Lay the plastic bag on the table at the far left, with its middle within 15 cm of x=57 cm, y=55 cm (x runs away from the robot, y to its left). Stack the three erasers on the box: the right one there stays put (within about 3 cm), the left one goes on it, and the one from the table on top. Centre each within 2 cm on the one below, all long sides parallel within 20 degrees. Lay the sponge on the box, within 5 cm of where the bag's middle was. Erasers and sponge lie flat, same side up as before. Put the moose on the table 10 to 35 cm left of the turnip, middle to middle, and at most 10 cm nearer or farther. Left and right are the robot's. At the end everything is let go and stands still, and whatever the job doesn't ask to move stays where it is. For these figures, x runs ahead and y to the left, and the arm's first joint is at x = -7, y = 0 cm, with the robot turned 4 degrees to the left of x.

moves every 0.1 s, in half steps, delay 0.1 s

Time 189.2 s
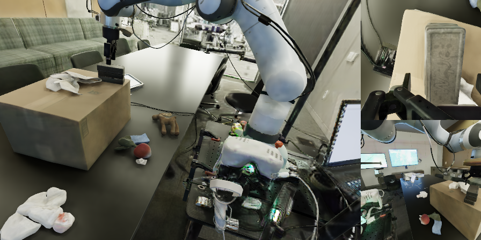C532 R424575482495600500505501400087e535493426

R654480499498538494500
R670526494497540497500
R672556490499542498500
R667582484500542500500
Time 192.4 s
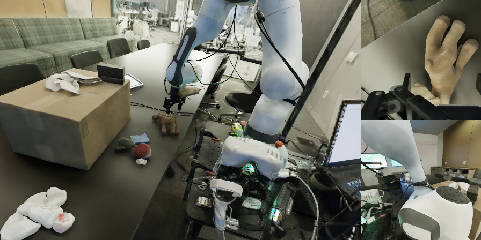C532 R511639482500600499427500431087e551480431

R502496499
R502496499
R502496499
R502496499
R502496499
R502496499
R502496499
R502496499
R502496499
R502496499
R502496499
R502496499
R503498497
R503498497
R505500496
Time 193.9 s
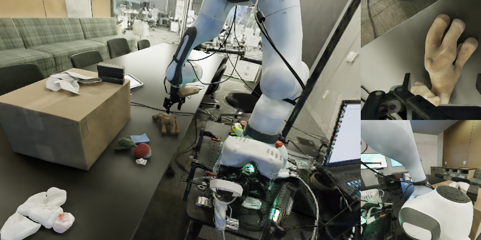C532 R511638482500600500427500431087e551480431

R505500496
R503522495500498500500
R502542493500496500500
R499564496
R497582500
R495588504
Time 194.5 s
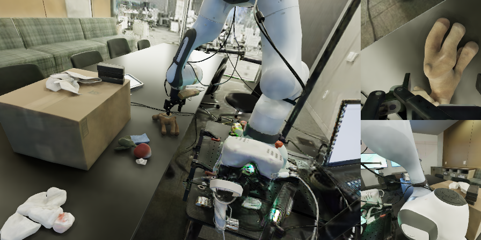C532 R512642480500600500428500431087e550482433

R492588509
R489578514
R485570517
R485558517
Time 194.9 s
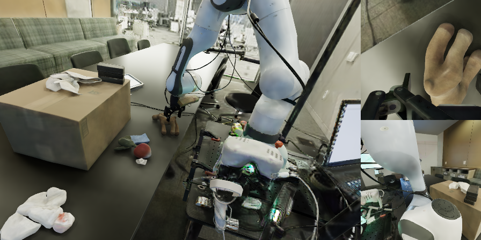C532 R513651480501600500428500431087e546488436

R484550515
R486538514
R487530513
R487524513
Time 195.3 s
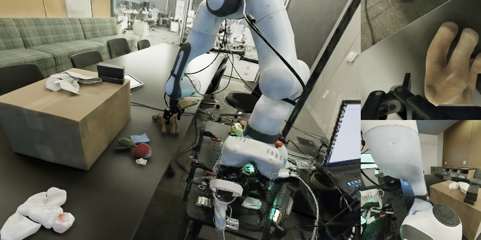C532 R513655480501600500428500431087e545491438

R489520512
R489520512
R492518509
R495516507
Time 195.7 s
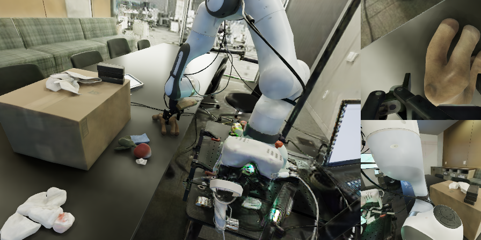C532 R512656481500600500428500431087e545492439

R497510503
hold
hold
R500494500
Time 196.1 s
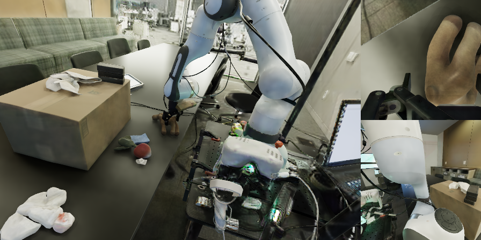C532 R511658482500600500428500430087e544494440

R500494500
R502494499
R502494499
R502494499
R502494499
R502494499
R502494499
R503494497
R503496497
R505498496
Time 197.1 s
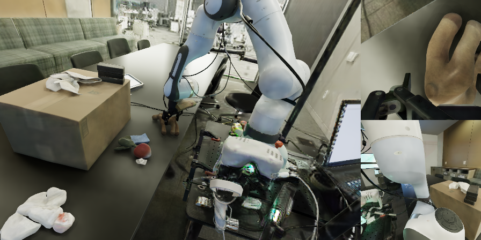C532 R511658482499600500428500430087e544494440

R505498496
R505498496
R505498496
R505498496
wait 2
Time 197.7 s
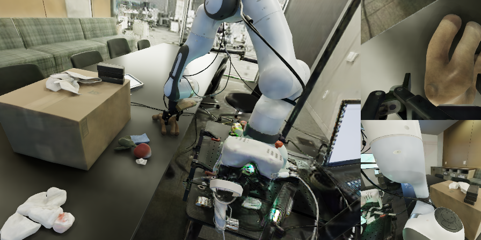C532 R511658482500600500428500430087e544494440

hold
hold
hold
R500502500500500500460
R500500500500500500460
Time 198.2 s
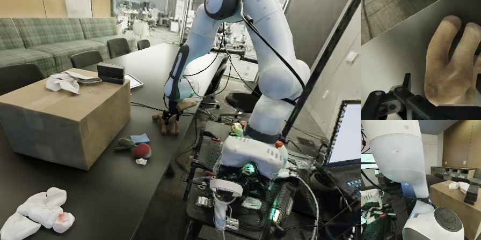C532 R511657481500600500428500430084e544493440

R500500500500500500460
R500500500500500500460
R502502499500500500460
R502506499499500498460
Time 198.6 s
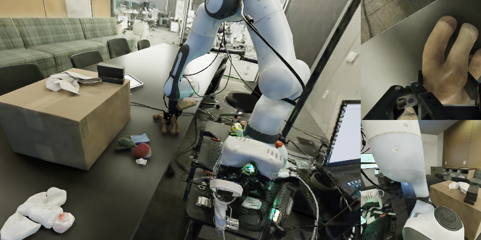C532 R511656482499600500428500430049e545493440

R503510497499500498460
R503510497499500498460
R502488496499500498460
R502468496
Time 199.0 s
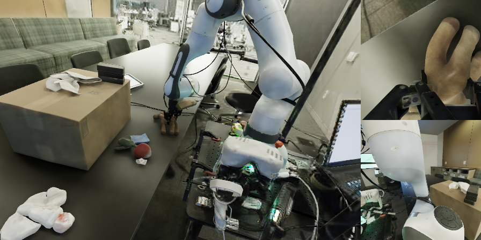C532 R511656482499600500428500430047e545492439

R490442472499502498490
R479416448500504497490
R458396410502508499490
R444386380503512500490
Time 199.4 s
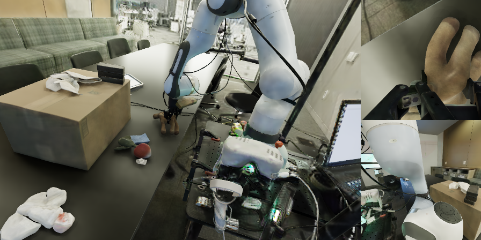C532 R509651477501600499428500430047e545487433

R437386355501516502490
R438392344501518502490
R440402343501518502490
R441410344501518502490
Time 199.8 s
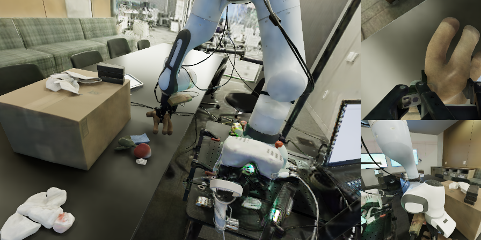C532 R498638455501600499424500434047e545477417

R441422344501518502490
R440430343501518502490
R438442344501518502490
R437452345503518500490
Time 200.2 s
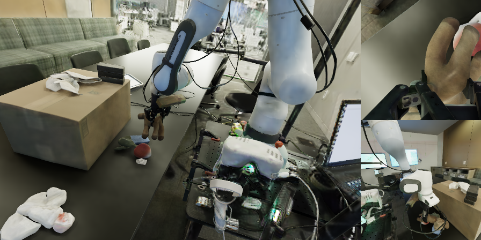C532 R488630429500600499420499440047e547471402

R435466347503518500490
R432476349503516500490
R428490350503516500490
R422502352503516500490
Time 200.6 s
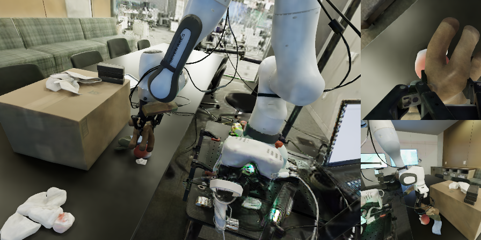C532 R480627404500600498415499447047e547470391

R418524358504516499490
R418546363504516499490
R422566375504514499490
R428580389504514499490
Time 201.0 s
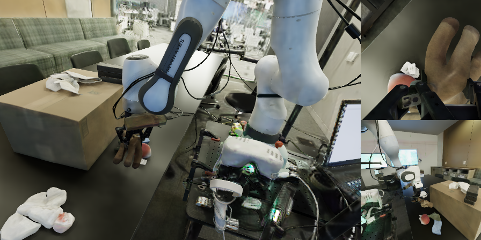C532 R472630382500600499412499452047e543474382

R436590411503514500490
R440594425503512500490
R446592446503510503490
R450590461501508504490
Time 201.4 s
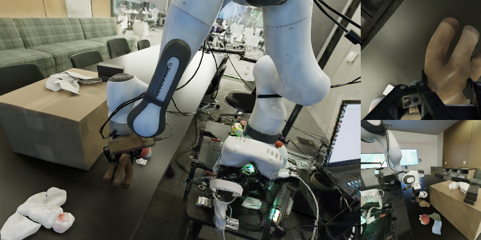C532 R467642370503600500410503456047e534484375

R459578474499508506490
R463568483499506506490
R466552486499506508490
R467538488499506508490
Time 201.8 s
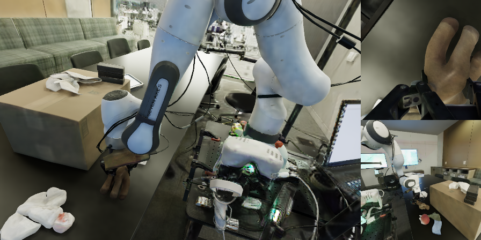C532 R466653368503600501410503457046e529492372

R469522487498506507490
R470510488498504507490
R472504487498504507490
R473502489498504507490
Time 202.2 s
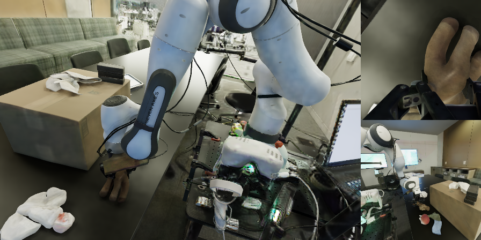C532 R465655368503600501410503457046e527495371

R476502489498504507490
R476504489498504507490
R480504491498504504490
R488504494
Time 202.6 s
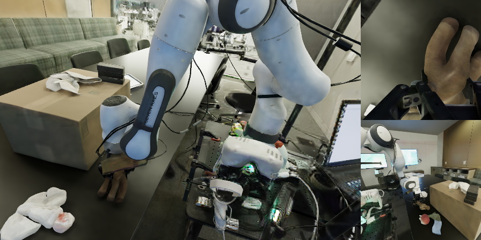C532 R463655367501600501409501458046e527495371

R493504498
hold
hold
hold
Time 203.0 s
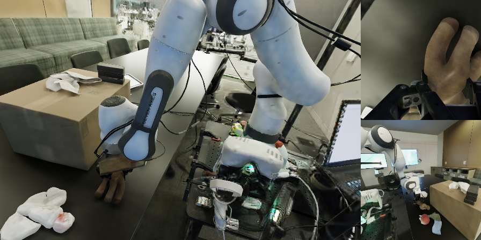C532 R462656367500600500409500459046e526496371

hold
hold
R501498502500500500540
R501498502500500500540
R501498502500500500540
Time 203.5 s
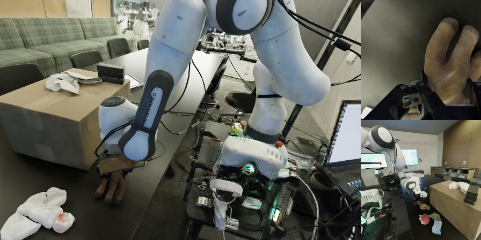C532 R462656367500600500409500459054e526496371

R501496502500500500533
R501470502500500500524
R500442500500498500515
R504410517500488500507
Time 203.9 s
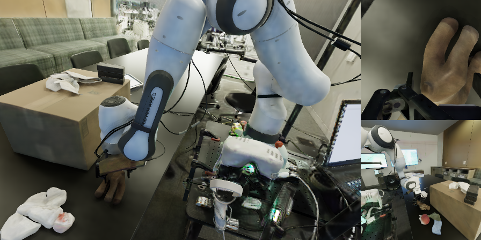C532 R461655366500600500409500459087e527495372

R510386538502476499500
R524392578502456496500
R535404610501442494500
R543426633501432492500
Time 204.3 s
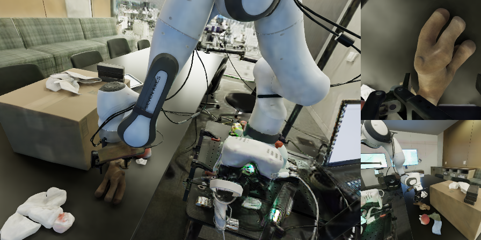C532 R458642373497600500416497445087e531488377

R546442640501428492500
R544456634499426493500
R543464627499424493500
R540476622499424493500
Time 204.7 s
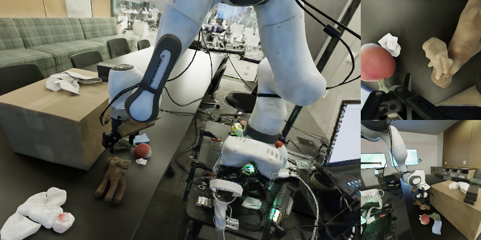C532 R460637396498600501439499420087e533482390

R537482622499424493500
R536494620501422494500
R533502620499422496500
R529516618499422496500
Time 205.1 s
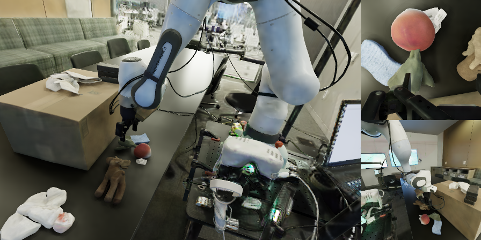C532 R463637416498600501472500404087e535482403

R523532615499424496500
R516552608499424496500
R508568602499426496500
R500578582499436498500
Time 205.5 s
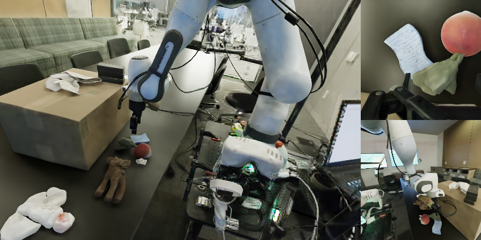C532 R467641434500600500507500400087e535485415

R494582566499444498500
R490574544500462500500
R489566527500474500500
R487544513500484500500
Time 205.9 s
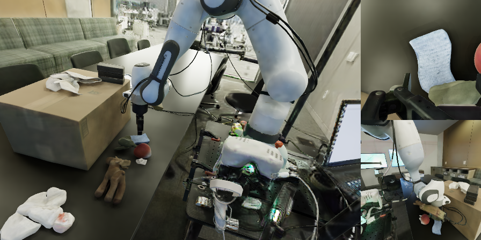C532 R468652443501600500527500404087e532493423

R487524506501488502500
R488510504501492502500
R493502503501492502500
R495500504500492500500
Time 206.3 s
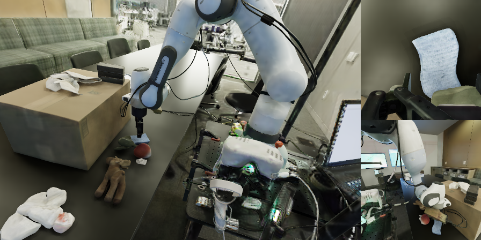C532 R467655443500600500528500404087e531497424

R497500503500492500500
hold
hold
hold
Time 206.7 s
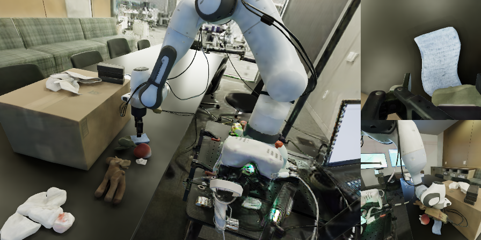C532 R467655444500600500531500405087e531497425

hold
hold
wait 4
R519504505500490500500
R536508510500478500500
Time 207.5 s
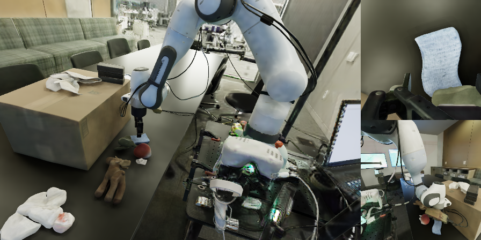C532 R467655444500600500533500405087e531497425

R546520512500472500500
R547528511500470500500
R534534504500470503500
R523538497500472503500
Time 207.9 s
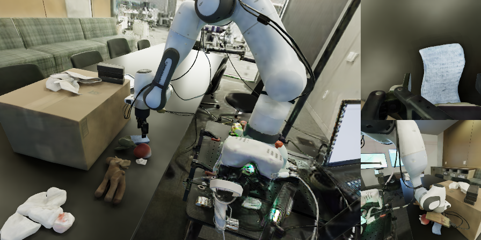C532 R473659447501600500546499411087e531499428

R512538493500480503500
R505536493500490503500
R499532496
R496530501
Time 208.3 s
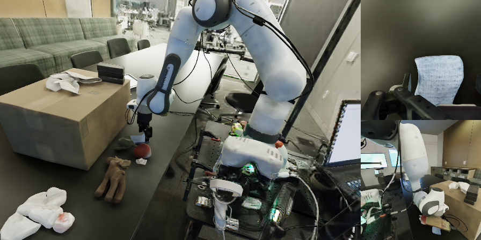C532 R475664445502600499553498415087e530502430

R493526503
R494522505
R494514505
R495508507
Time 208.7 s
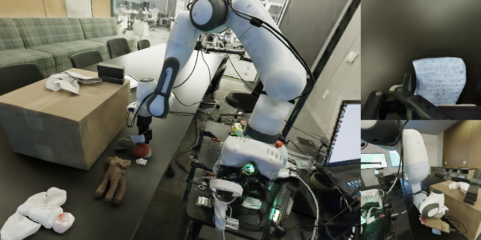C532 R475667445501600499553498415087e529505430

R495504507
R497502505
R497500505
R497500505
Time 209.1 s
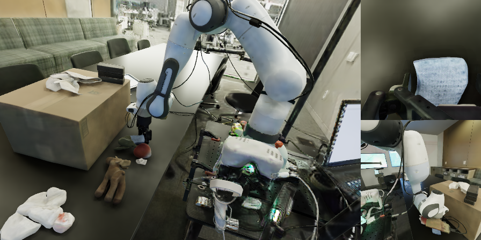C532 R474668445501600499553498415087e529505431

R499502506
R501502504
hold
hold
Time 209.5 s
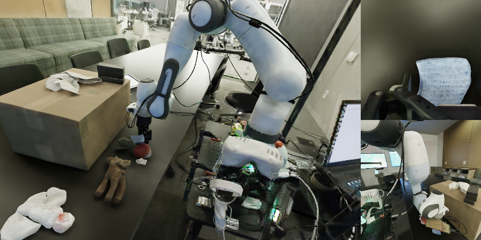C532 R474668446500600500553500415087e529506430

hold
hold
hold
hold
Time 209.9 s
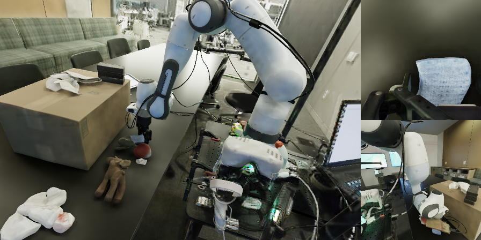C532 R474668446500600500554500416087e528506430

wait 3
R502498499500500500460
R502498499500500500460
R502498499500500500460
R502496499500500500460
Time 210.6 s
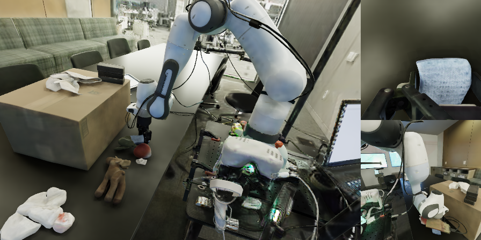C532 R474668446500600500554500416065e528506430

R502496499500500500460
R502496499500500500460
R502496499500500500460
R502496499500500500460
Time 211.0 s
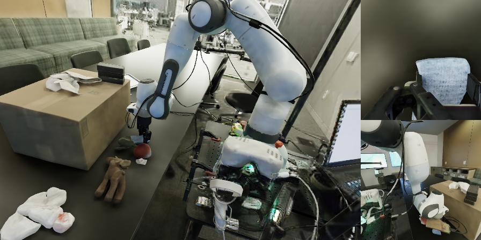C532 R474668446500600500554500416059e529506430

R509496508
R515496519
R521494526
R528494534
R530494537
